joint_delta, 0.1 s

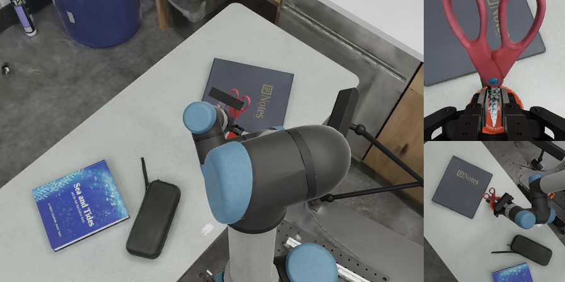R joints -222 -78 135 -170 -113 43, 383 -299 181, 0 -54 -84, -100 0 0, 13. Camera 51 342 1304, 26 -43 -86, -85 -52 0

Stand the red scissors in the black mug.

R500526506469500500488
